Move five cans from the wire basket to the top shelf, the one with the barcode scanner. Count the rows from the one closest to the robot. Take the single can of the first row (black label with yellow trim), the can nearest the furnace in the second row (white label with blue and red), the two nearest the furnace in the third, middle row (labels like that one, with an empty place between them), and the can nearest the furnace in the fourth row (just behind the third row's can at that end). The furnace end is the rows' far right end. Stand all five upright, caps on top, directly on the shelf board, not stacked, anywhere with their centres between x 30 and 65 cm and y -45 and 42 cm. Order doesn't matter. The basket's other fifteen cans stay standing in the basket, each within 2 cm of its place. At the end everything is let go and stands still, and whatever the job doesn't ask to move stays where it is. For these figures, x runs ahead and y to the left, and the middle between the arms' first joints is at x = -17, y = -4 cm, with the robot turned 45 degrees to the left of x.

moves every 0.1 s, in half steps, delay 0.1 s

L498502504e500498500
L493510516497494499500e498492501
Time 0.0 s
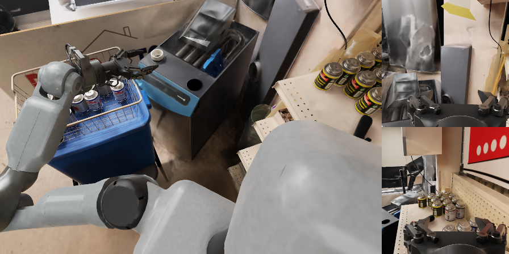C561 R682606253499527596600499501090e607628151 L470644398574528562565498424090e387651275

L486522534495486499500e496484505
L480536547492480498500e495478508
L469552556490476499500e495472510
L458566563488472500500e493468511
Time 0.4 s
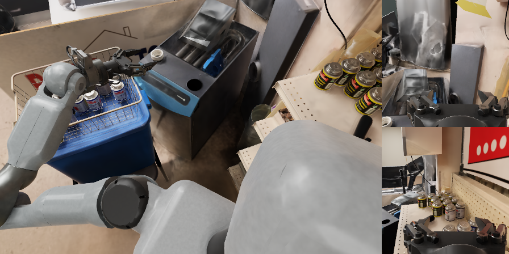C561 R682606253499527596600499501090e607628151 L465650408565530570574493433090e386647276

L444582566484466500500e493464516
L433598564480460502500e494462518
L421610555479458504500e495462519
L413620541476456507500e496464521
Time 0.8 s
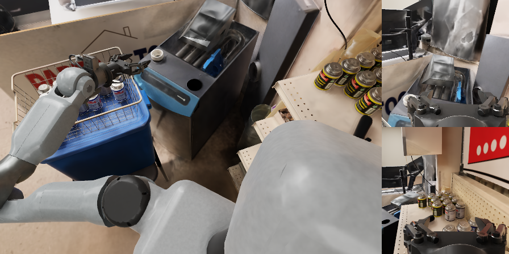C561 R682606253499527596600499501090e607628151 L452668421544539581590487458090e385640279

L400628528476456510500e497466523
L400626512477458512500e498468524
L395624496475458513500e500470523
L403614482476462514500e501474525
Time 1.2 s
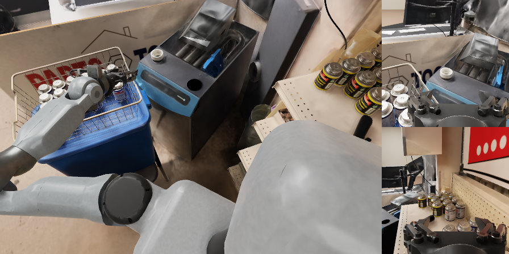C561 R682606253499527596600499501090e607628151 L431693424513555582599490491090e385634283

L410600475478466513500e502480522
L426582470481472511500e501484518
L442558474486480511500e501488513
L466534483491488508500e501494509
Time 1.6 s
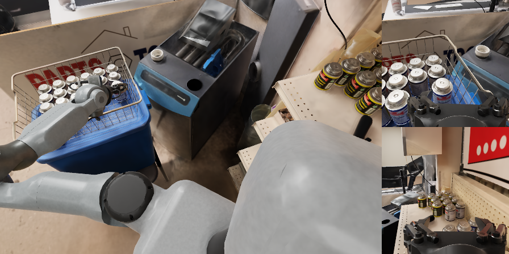C561 R682606253499527596600499501090e607628151 L415710419492566575599499512090e385631287

L487514494497494502500e500498504
L499504498
hold
hold
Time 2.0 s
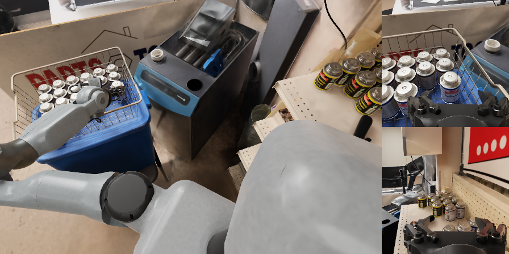C561 R682606253499527596600499501090e607628151 L413711418489567574599500515090e385630289

hold
L494518520500502500473
L489534539500502500473
L481542549499500503480
L481542549499500503495
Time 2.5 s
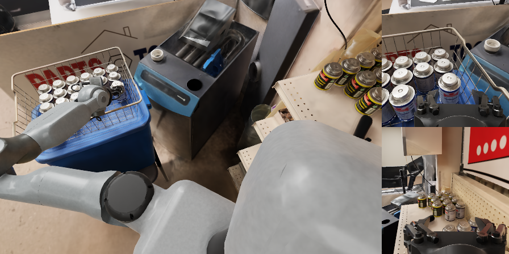C561 R682606253499527596600499501090e607628151 L412716424490567574599500513064e386630295

L482544548
L480546547
L480546545
L480546545
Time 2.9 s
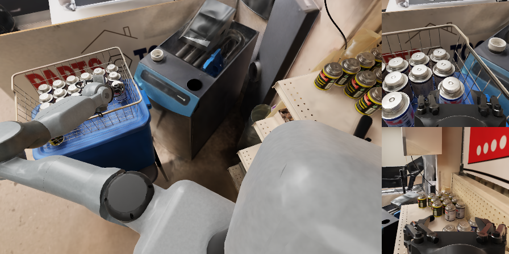C561 R682606253499527596600499501090e607628151 L410725434490567574599500513063e389631306

L483542538
L485536533
L488528523
L493524519
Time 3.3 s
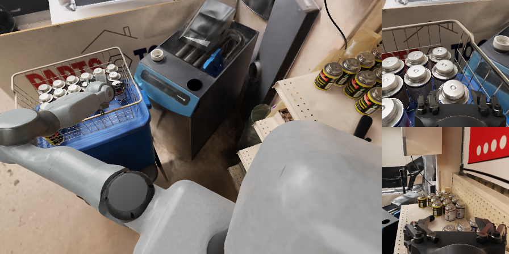C561 R682606253499527596600499501090e607628151 L408732441490567574599501513063e393631315

L495514510500502500460
L497504502500502500460
L495500499500500500460
L497500499500500500460
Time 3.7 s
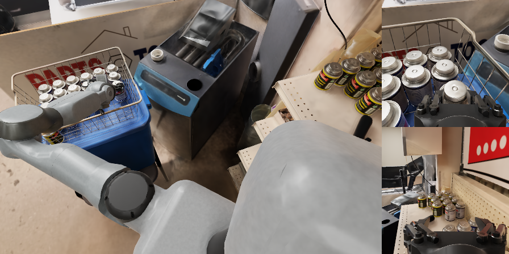C561 R682606253499527596600499501090e607628151 L408734442491567574599500512044e394631318

L497500499500500500460
L497500499500500500460
L498472504
L498442508
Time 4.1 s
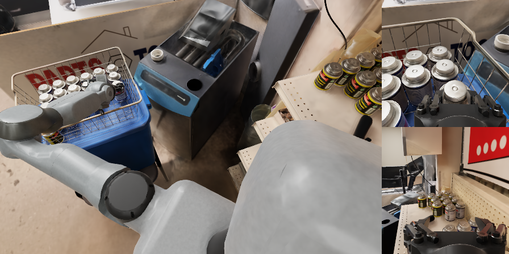C561 R682606253499527596600499501090e607628151 L407733441490568573599501512044e393631316

L505402520
L516380526
L523370526508502498490
L526368524511502498490
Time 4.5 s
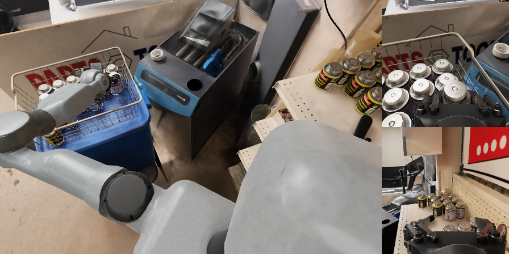C561 R682606253499527596600499501090e607628151 L408714443490568573599501512044e391632310

L536370520515506498490
L542370519519508500490
L548380513519508500490
L557386513521510499490
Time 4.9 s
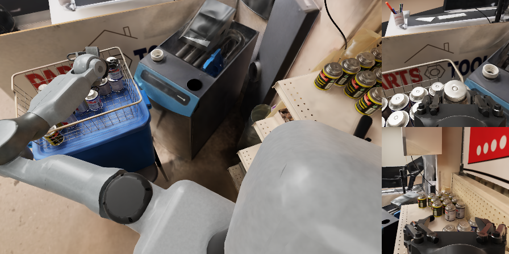C561 R682606253499527596600499501090e607628151 L414691446492561579600501509044e389633305

L538428509513506499490
L515468505506502499490
L502492503
L502492503
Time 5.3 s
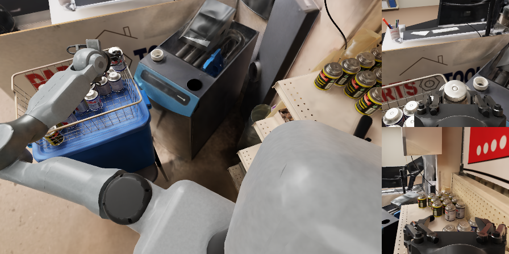C561 R682606253499527596600499501090e607628151 L419683446495557582600500506044e388633303

L502490503
L502490503
L502490503
L502494503
L501496502
hold
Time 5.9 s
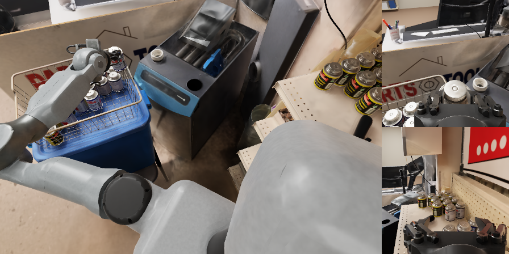C561 R682606253499527596600499501090e607628151 L419683447495556583600500506044e389633304

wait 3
L512496504500502500490e501500506
L547490516502508499490e507498524
L600480531502514496490e517494548
L653468541504520495490e527490572
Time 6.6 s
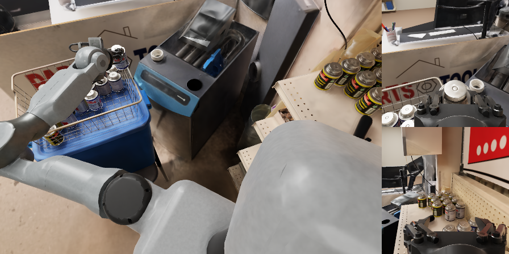C561 R682606253499527596600499501090e607628151 L427680450499555583600499502044e391633309

L701456542504528495490e540488590
L741448535503534493490e553484603
L770440517503538493490e569478610
L793434494503542493490e583470614
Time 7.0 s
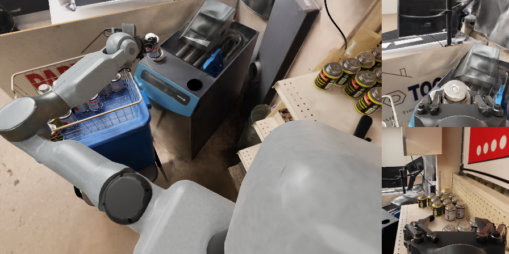C561 R682606253499527596600499501090e607628151 L473670457520552583598495480044e402629328

L813432465503544493490e601464612
L821430432504546495490e616458607
L692458450502528499490e572472561
L686462429502528499490e580470555
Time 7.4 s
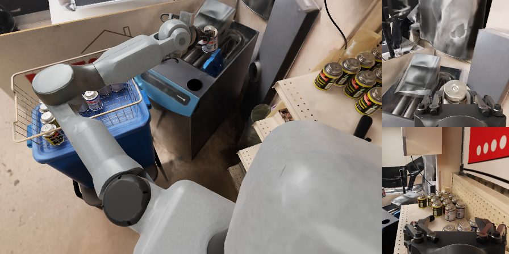C561 R682606253499527596600499501090e607628151 L532656446546549574587491452044e421622348

L726458398501534502490e611460564
L699462401502534499490e591468550
L673466391501530502490e590466537
L688474366501532506490e618458536
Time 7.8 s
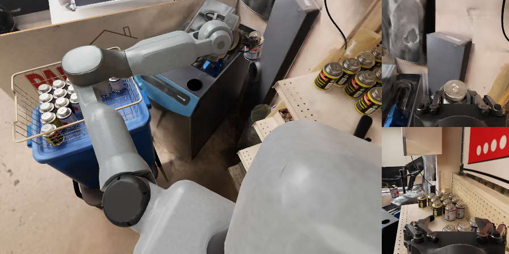C561 R682606253499527596600499501090e607628151 L565650431557549566578492438044e439616357

L665476370502532503490e596466528
L632484371502526503490e589470516
L639492355501526506490e609462511
L682492283501542509490e641452506
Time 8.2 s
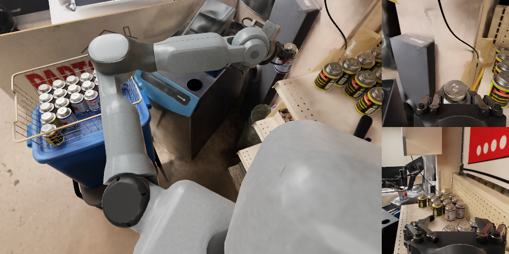C561 R682606253499527596600499501090e607628151 L602646399570550550560495421044e459609361

L636502303502536511490e622460494
L598506338503528510490e600468488
L574510364502522508490e582476485
L549510400501516506490e560482487
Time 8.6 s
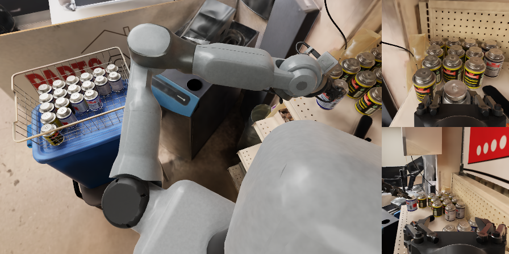C561 R682606253499527596600499501090e607628151 L625647362576555535542499409044e480602360

L525506445502508503490e534490491
L509502483e512496497
hold
hold
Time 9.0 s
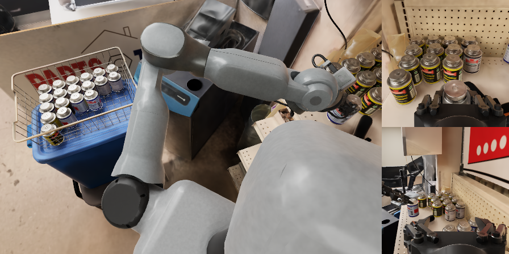C561 R682606253499527596600499501090e607628151 L628648355577556532538501408044e487600359

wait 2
L524506504
L546514507
L549524508
L539528511
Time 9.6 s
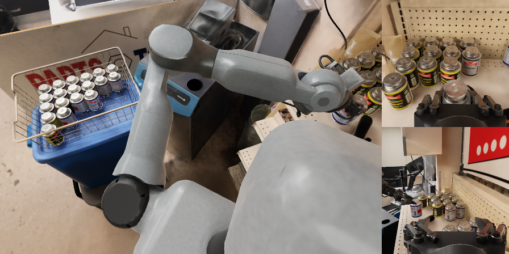C561 R682606253499527596600499501090e607628151 L635650356577555532538501407044e492601358

L524528509e525498492
L515528505e517496494
L506524506
L503520505
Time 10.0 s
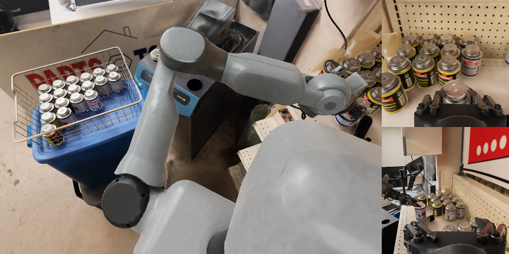C561 R682606253499527596600499501090e607628151 L639654357577555532539501408044e496602357

L501516502498500501519
L500508500498500501519
L500504500500500500517
L497508499501500502506
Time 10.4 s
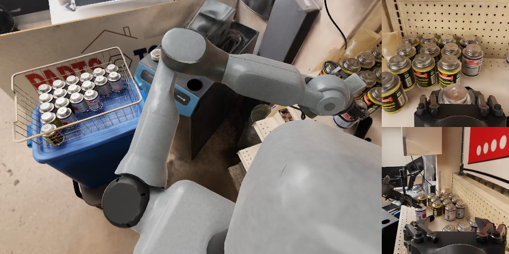C561 R682606253499527596600499501090e607628151 L639654357577555532539500408061e496602357

L497510499
L496512498
L496510498
L487482494
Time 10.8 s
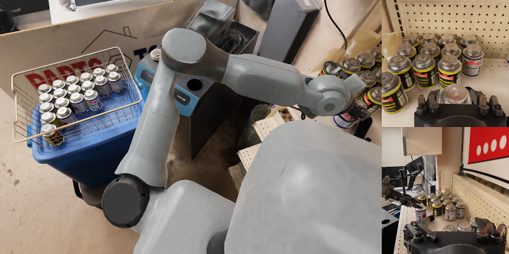C561 R682606253499527596600499501090e607628151 L639655357577555533539501408062e496601357

L476456491
L468420489
L463412485
L478440490
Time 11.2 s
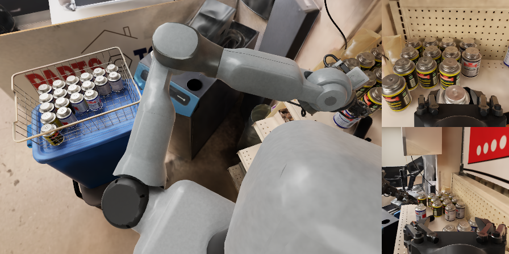C561 R682606253499527596600499501090e607628151 L633643355576556532539500408062e492597356

L492478495e489478493
Le497488495
hold
hold
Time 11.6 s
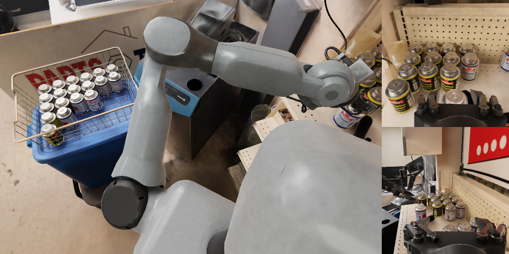C561 R682606253499527596600499501090e607628151 L632641354576556533539501408062e489593355

hold
L498502508e497498499
L490510530500496500500e491496501
L474518565501488502500e479492501
L455526600500482504500e468488501
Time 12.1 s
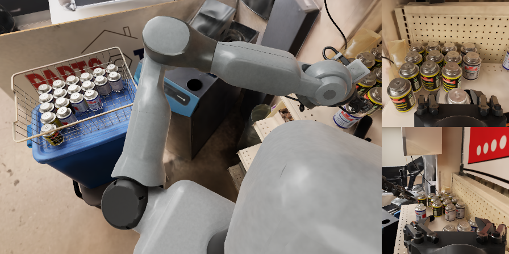C561 R682606253499527596600499501090e607628151 L630643359575556535541501409062e487592355

L438532629501478506500e456484501
L416538656503472505500e447482497
L395542674503468505500e439480495
L367546690501466506500e430480493
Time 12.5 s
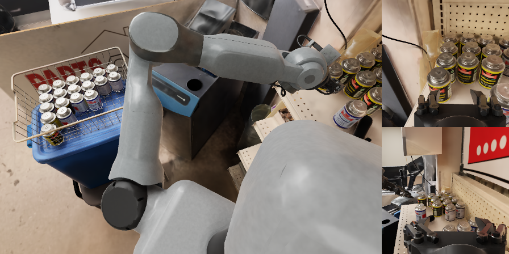C561 R682606253499527596600499501090e607628151 L615651387566558548556504417062e477589355

L338544701500462504500e422480491
L308546705502458503500e417482487
L282546700502456503500e414486485
L256550687499456503500e411490481
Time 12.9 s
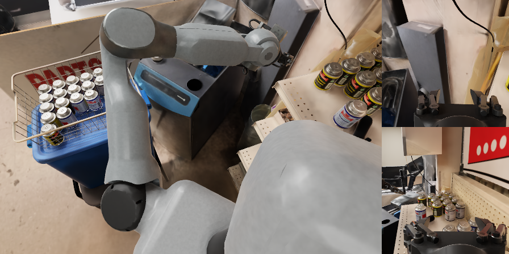C561 R682606253499527596600499501090e607628151 L578661427549559564576506436062e461586353

L235550672498456501500e408494476
L214554649500454500500e409498473
L203560623500454500500e410504470
L199568591497456499500e413508468
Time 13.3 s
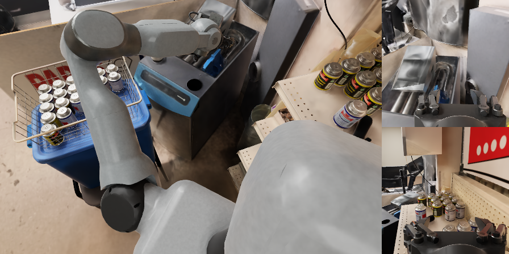C561 R682606253499527596600499501090e607628151 L524672457528560575592505462062e444586348

L201574562495458499500e417514466
L208580532495460499500e421518466
L223586506495464499500e426522467
L244590482495466499500e431526467
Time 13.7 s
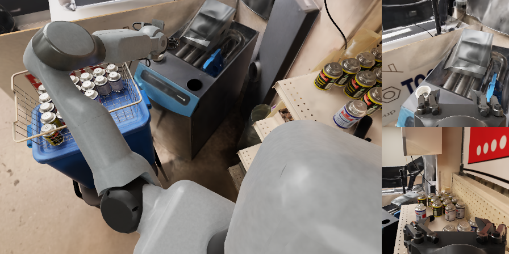C561 R682606253499527596600499501090e607628151 L466688464508562578599503487062e428589341

L263590463493468500500e436528468
L294590449492474498500e445528470
L320584443493478497500e454528474
L346578439493480500500e460528477
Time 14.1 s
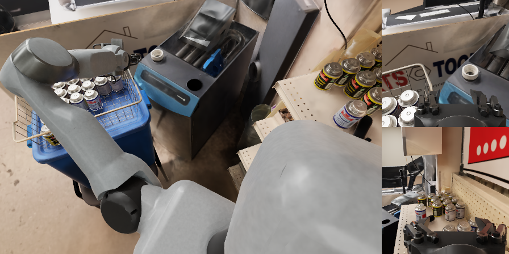C561 R682606253499527596600499501090e607628151 L424706455495566575600501506062e417595336

L376568442493484500500e467526480
L408554453496488498500e474522483
L433540463497490499500e481516488
L460524477497494499500e489510493
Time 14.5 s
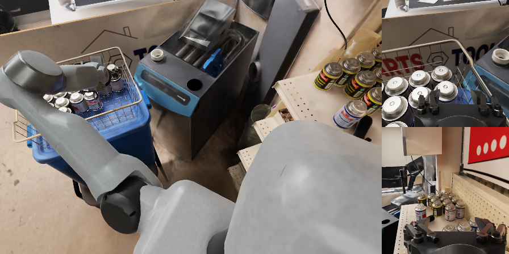C561 R682606253499527596600499501090e607628151 L405718445488569571599501515062e411599333

L484506493e496504498
L493500500
hold
hold
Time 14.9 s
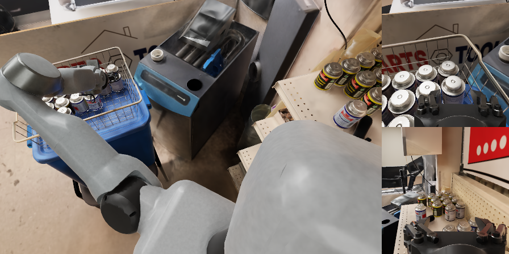C561 R682606253499527596600499501090e607628151 L403719444488570571599501516062e410601333

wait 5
L498518515
L495534534
L492544540
L491540543
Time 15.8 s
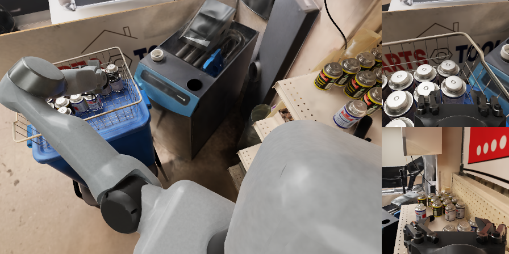C561 R682606253499527596600499501090e607628151 L402724449488570571599500516062e411606336

L491540538
L489542537
L492538533
L494530529
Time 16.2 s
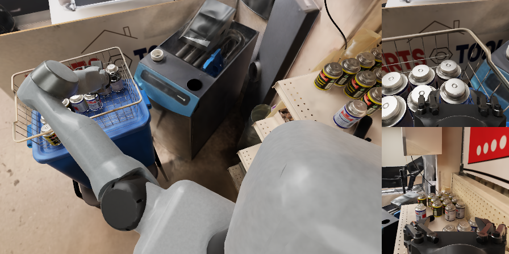C561 R682606253499527596600499501090e607628151 L401733456488570571599500516062e414615342

L496522521
L496518516
L499510510501500502460
L500504504501500502460
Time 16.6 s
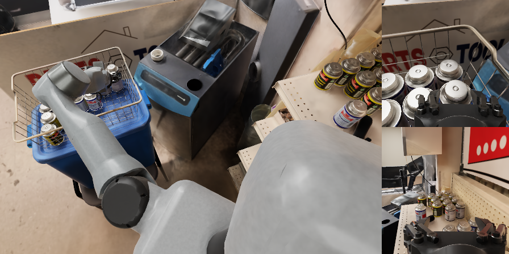C561 R682606253499527596600499501090e607628151 L400736459488570571599501516052e418619346

L504500502500500500460
L503500501500500500460
L503500501500500500460
L503500501500500500460
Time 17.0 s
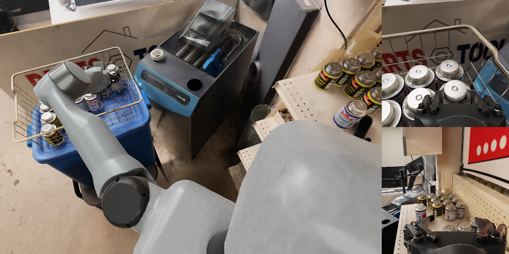C561 R682606253499527596600499501090e607628151 L400736459487570571599501517044e418619346

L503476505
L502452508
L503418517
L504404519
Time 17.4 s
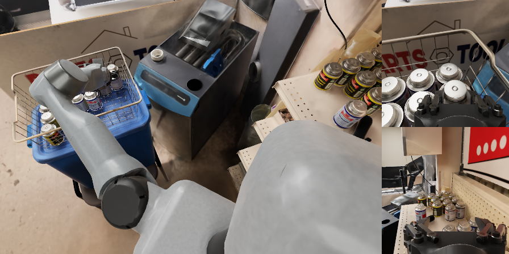C561 R682606253499527596600499501090e607628151 L400729459487570570599502517044e416614343

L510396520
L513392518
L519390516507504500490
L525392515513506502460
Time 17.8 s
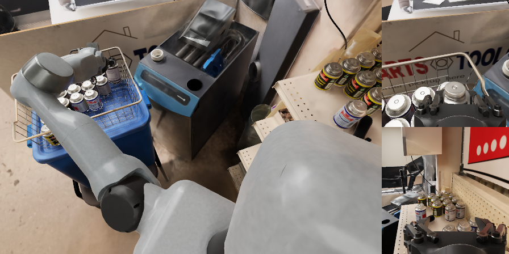C561 R682606253499527596600499501090e607628151 L402707463488568572599501516023e413605337

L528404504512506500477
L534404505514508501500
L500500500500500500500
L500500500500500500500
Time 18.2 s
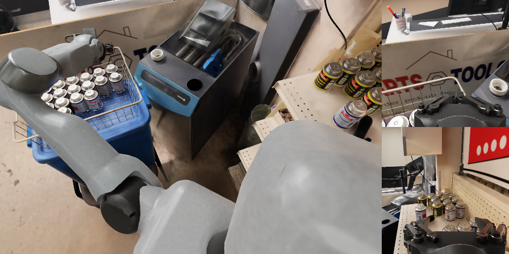C561 R682606253499527596600499501090e607628151 L407693465490563577599500513000e411597332

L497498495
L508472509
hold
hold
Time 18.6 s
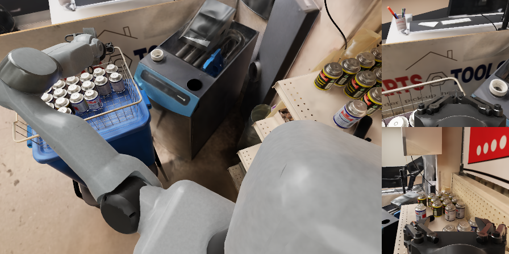C561 R682606253499527596600499501090e607628151 L406692465490563577599501512000e411598332

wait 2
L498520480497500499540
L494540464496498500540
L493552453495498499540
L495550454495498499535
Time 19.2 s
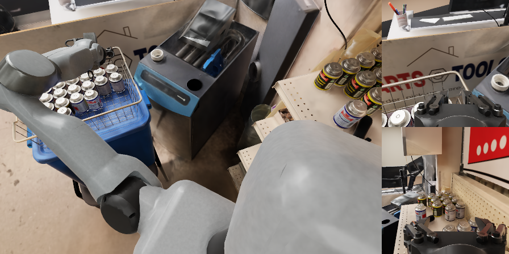C561 R682606253499527596600499501090e607628151 L405699459489565576599501513040e409598330

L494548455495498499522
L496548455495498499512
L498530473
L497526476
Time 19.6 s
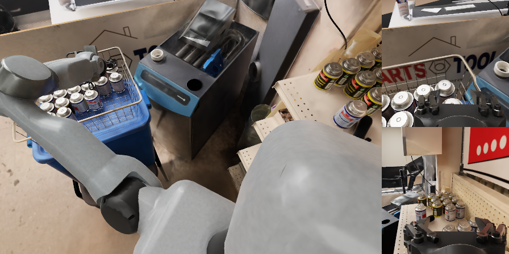C561 R682606253499527596600499501090e607628151 L404708451489567573599501515062e407599328

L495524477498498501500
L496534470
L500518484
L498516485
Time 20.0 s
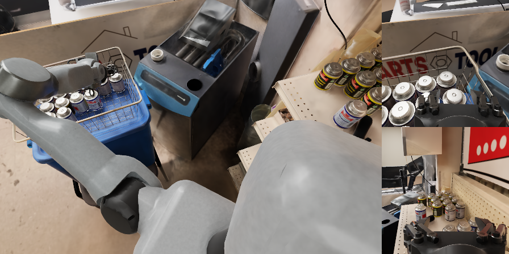C561 R682606253499527596600499501090e607628151 L404712447488568572599501515062e407600328

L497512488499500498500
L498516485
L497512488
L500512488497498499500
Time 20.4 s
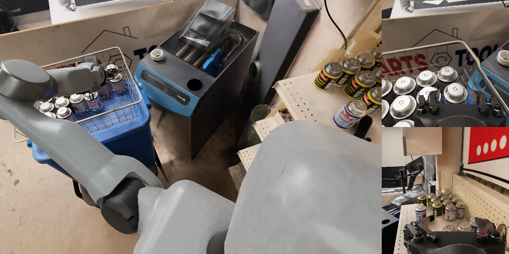C561 R682606253499527596600499501090e607628151 L403714445488568572599501515062e406600327

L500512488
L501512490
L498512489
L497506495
